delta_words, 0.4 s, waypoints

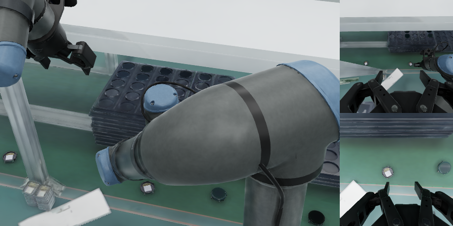R -21 902 750, 0 99 12, 98 2 -20, 62. L -216 529 734, 12 89 45, 97 -1 -24, 88. Camera 1000, 0 67 75, 100 0 0

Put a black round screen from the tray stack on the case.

R right 34 up 41 near 19 tipaway 2 cw 1 tipright 1 close 1
